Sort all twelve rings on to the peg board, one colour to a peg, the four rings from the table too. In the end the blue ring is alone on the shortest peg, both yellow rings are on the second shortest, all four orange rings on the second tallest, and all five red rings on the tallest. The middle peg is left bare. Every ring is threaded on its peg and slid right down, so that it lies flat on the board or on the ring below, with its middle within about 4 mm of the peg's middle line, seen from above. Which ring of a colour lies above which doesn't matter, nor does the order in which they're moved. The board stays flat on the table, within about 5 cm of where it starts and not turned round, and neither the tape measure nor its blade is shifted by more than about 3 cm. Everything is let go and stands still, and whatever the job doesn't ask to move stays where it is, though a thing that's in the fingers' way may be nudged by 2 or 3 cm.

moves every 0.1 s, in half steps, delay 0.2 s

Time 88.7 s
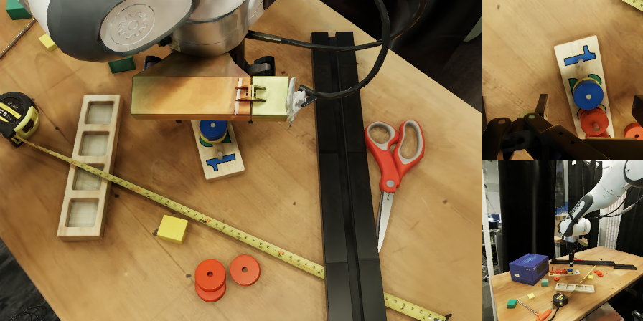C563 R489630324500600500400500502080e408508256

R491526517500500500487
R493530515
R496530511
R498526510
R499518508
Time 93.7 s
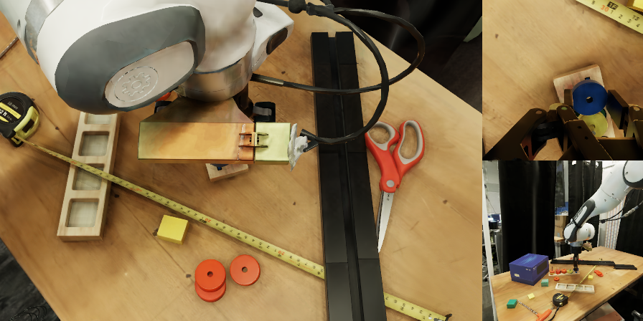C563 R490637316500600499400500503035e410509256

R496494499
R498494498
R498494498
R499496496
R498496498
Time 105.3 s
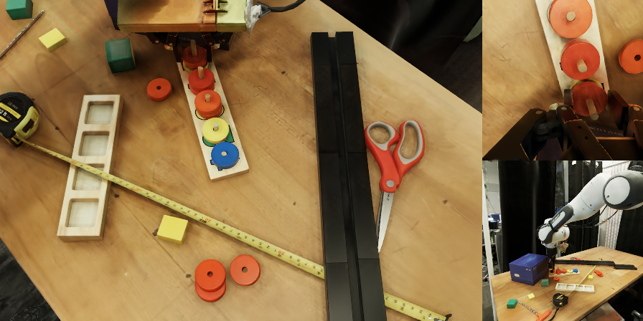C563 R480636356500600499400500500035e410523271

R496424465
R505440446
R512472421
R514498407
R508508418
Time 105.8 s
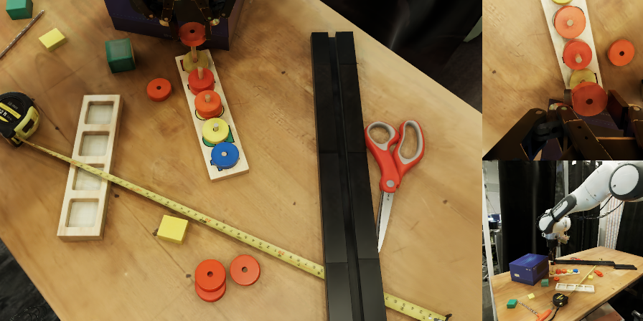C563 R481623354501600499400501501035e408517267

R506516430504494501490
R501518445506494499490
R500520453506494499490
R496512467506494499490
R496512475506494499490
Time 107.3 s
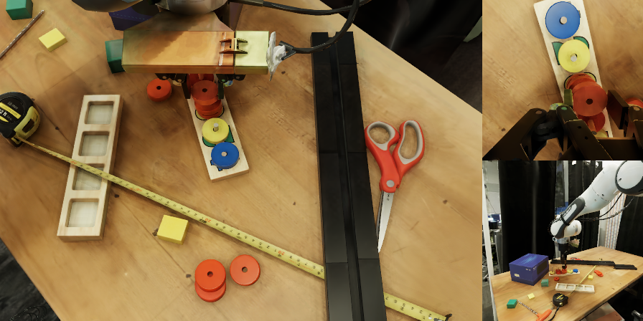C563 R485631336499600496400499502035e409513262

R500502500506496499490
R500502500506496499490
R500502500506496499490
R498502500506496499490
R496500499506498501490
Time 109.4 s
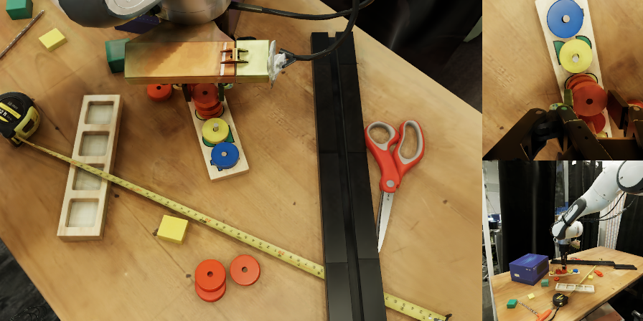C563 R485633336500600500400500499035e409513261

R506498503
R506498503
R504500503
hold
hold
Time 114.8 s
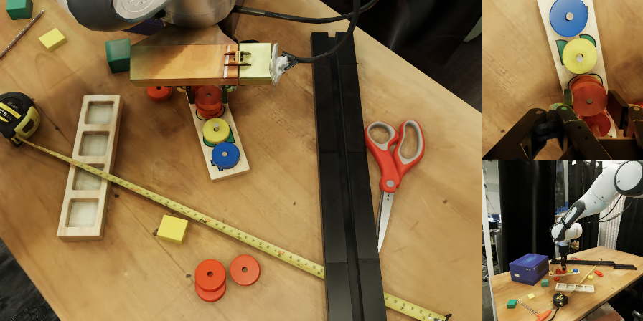C563 R486635336501600499400501500039e410514263

R490496508502500502513
R487490518
R480494543
R476496565
R476504577
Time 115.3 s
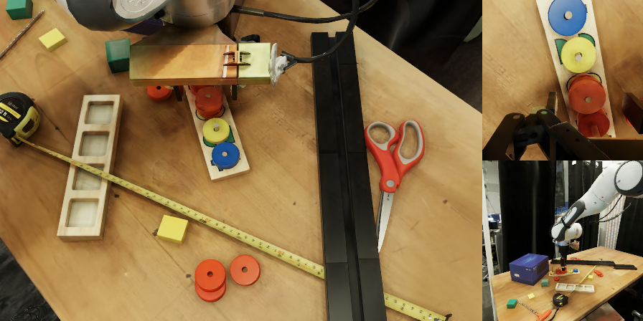C563 R485635337500600499400500500064e410515263

R479512575
R482518566
R490514545
R494512535
R495510530
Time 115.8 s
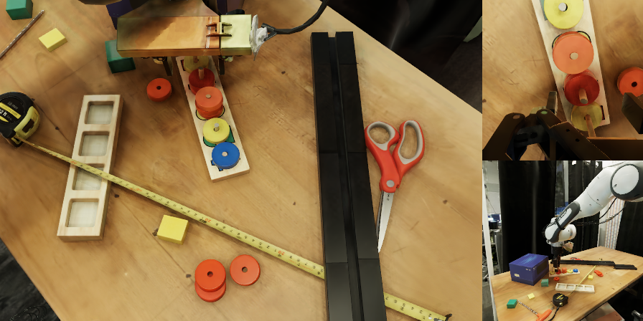C563 R481636349501600502400501499064e410518266

R493508527
R492506525
R492506523
R493508519
R493512515
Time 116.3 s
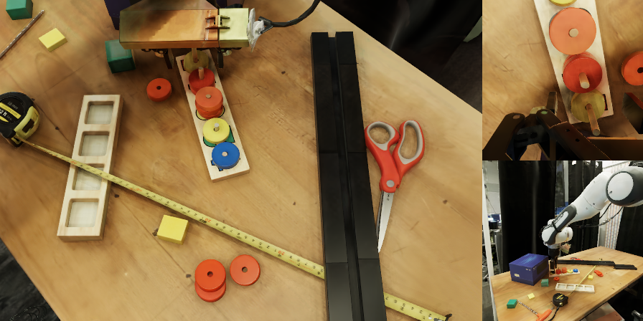C563 R481638354501600502400501500064e411521269

R492514511
R493510507
R495504507
R495498507
R495496505
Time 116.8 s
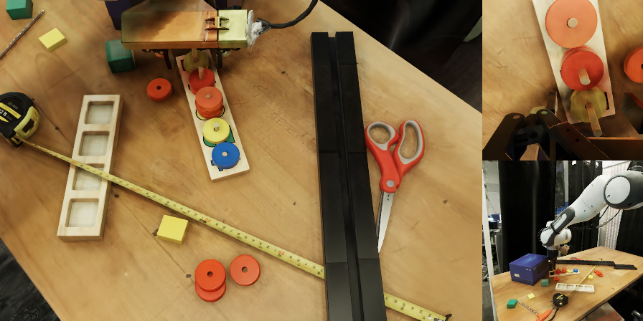C563 R480641355500600502400500500064e411523271

R495496505
R493496505
R495496503
hold
hold
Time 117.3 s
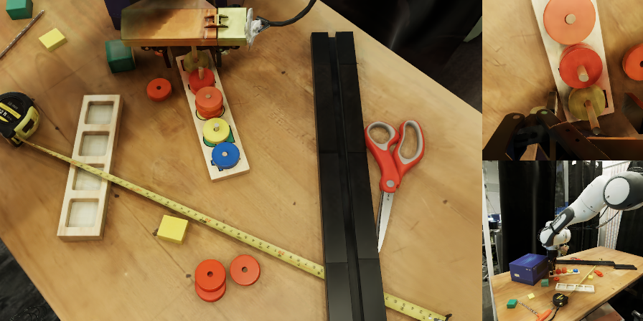C563 R479641356500600501400500500064e412524271

R505502497
R505502495
R503500496
hold
hold
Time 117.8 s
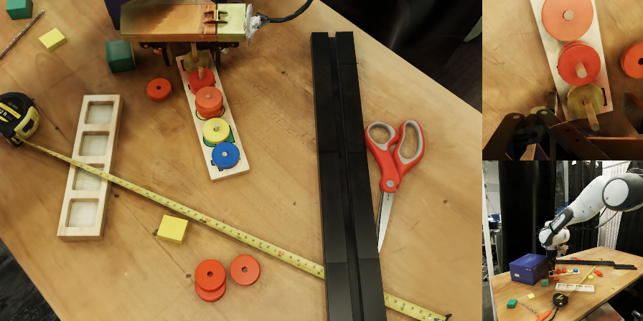C563 R479641356499600500400499500064e411525272

hold
R500500500500500500460
R500500498500500500460
R500500498500500500460
R500500498500500500460
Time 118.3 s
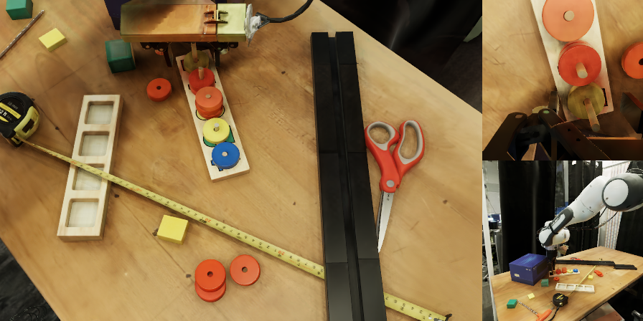C563 R479641356499600500400499500057e411525272

R500500500500500500460
R500500500500500500464
R495486495500500500464
R492474490500500500464
R488450486
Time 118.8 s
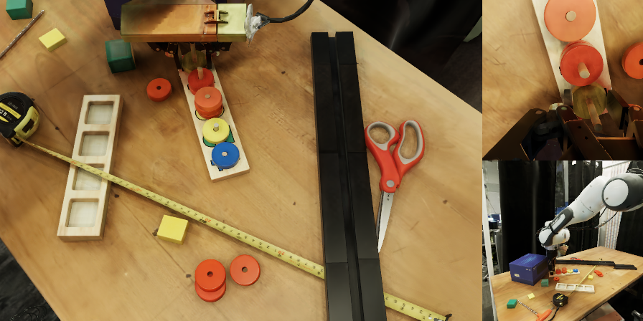C563 R480641356499600500400499500036e411525272

R487428481
R485412481
R485406481
R494416466
R502428452
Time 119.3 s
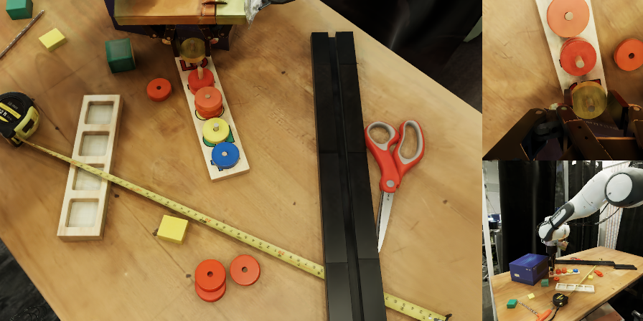C563 R480632356500600500400500500036e410521270

R513458427
R516482407
R515498403
R514510399
R515516403504494499490
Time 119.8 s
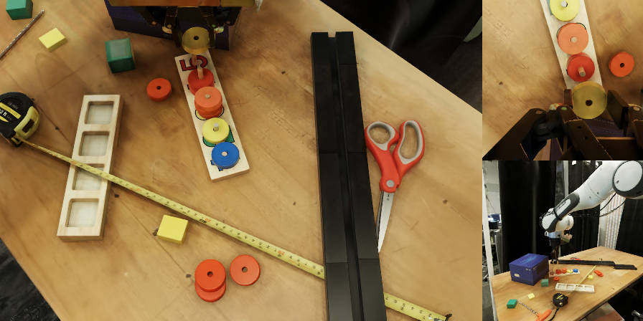C563 R483622348500600498400500502036e408515265

R510516421506494499490
R506520428507494497490
R503522438507494497490
R501520445507494497490
R502524464507494497490
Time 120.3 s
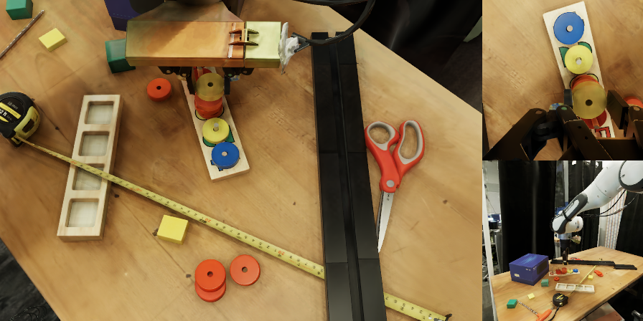C563 R487626333499600497400499502036e409511260

R503522480507494497490
R503522492507496497490
R504520499507496497490
R506518501506496499490
R504520499506496499490
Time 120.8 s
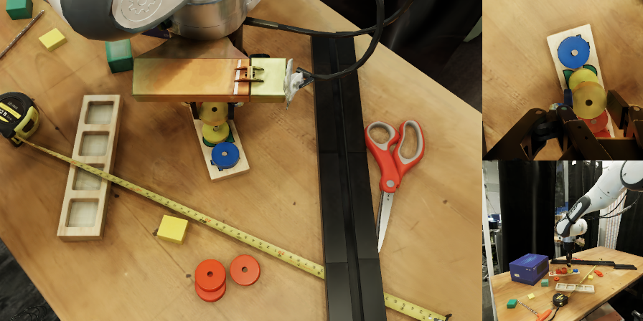C563 R488630327499600497400499502036e410510258

R501520496506496499490
R499522494509496497490
R497522493509496497490
R497518493509496497490
R498512498506496499490
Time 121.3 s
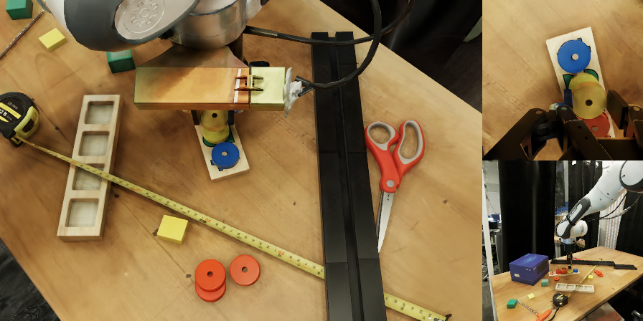C563 R488633326499600497400499501035e410511258

R500506500506496499490
R500504502508496499490
R500504502508496499490
R500504502508496499490
R498502502506498499490
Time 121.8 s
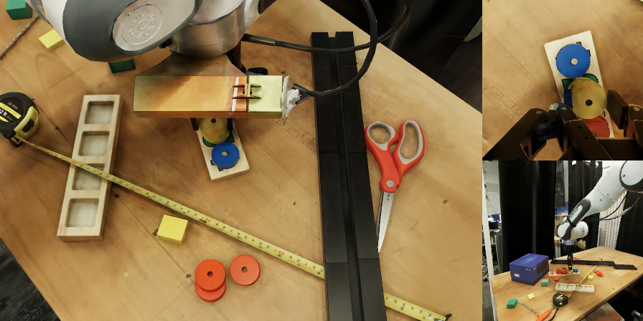C563 R488634326499600497400499501035e410511258

R496500501
R493498503
R493494503
R496494501
R496494499
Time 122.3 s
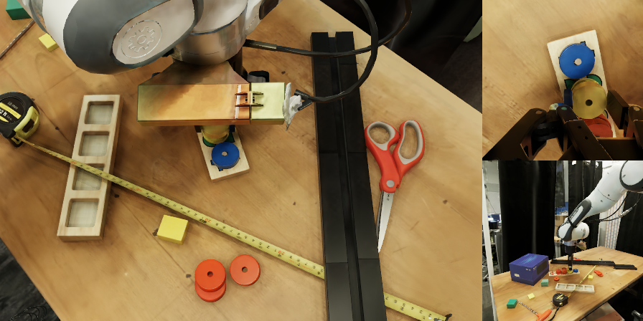C563 R488636326500600499400500500035e410511258

R498496498
hold
hold
hold
hold
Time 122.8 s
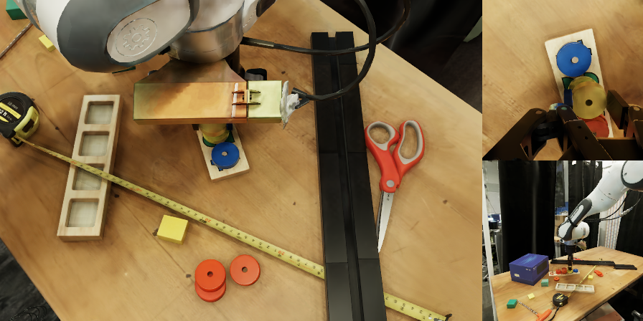C563 R488635326500600500400500500035e410510257

hold
hold
R504502503
R503504505
R505504505
R505504505
R505504505
R505504505
R505504505
R505504505
R505504505
R505504505
R505504505
R505504505
R504504503
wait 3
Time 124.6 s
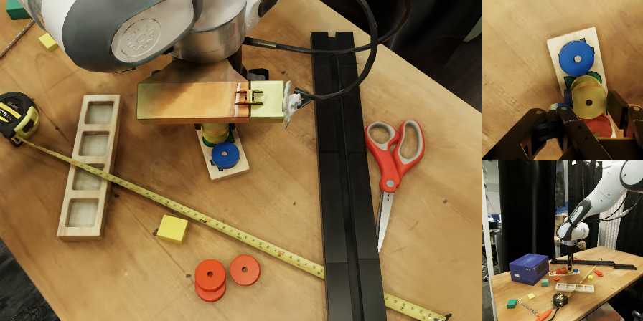C563 R488635326500600500400500500035e411511258

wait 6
R498500500
R500502500
R500504500
R500506500
R500506500
R500508500
R500510500
R500512500
R500510502
R502508502
R502506502
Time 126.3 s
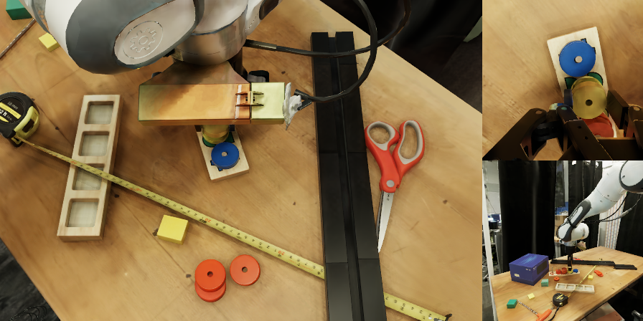C563 R488636326500600499400500500035e411511258

R502504502
R502504502
R502504502
R502504502
R504502503
R503502505
R503500505
hold
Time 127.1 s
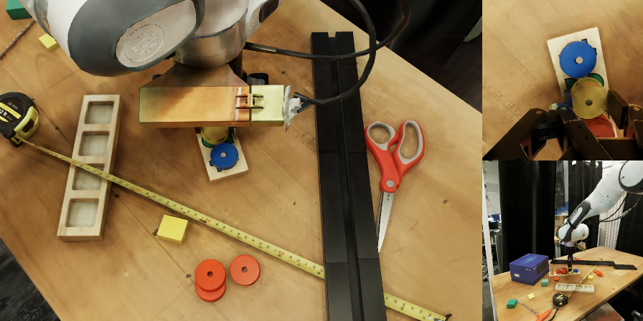C563 R488637326500600499400500500035e411512259

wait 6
R498502498
R498506498
R499506496
R497504495
R497502495500500500529
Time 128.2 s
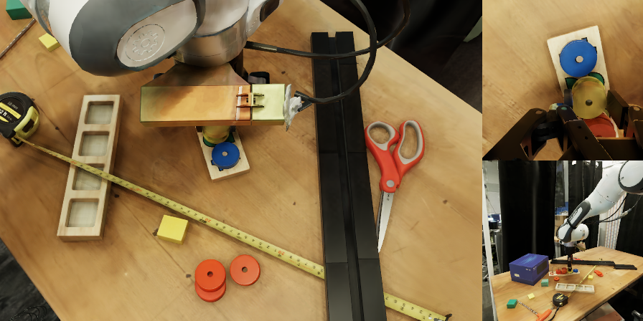C563 R488637327500600500400500500035e411512259

R497500495500500500529
R497500495500500500529
R497500495500500502521
R493494505500500502513
R491486515
